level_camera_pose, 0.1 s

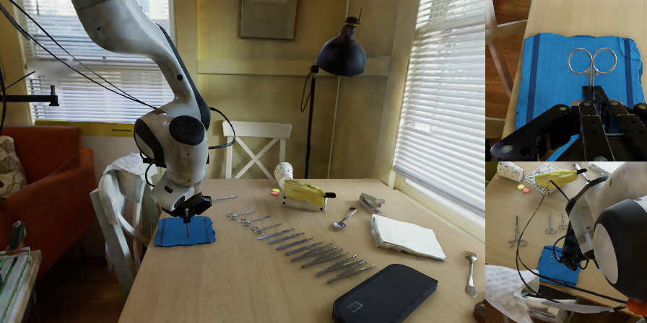R -145 382 768, -12 83 55, 97 -2 23, 5. Camera 432, 1 27 96, 100 -3 0
R464595442488583555597498523005

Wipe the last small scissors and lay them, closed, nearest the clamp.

R463597443488583555597499524000
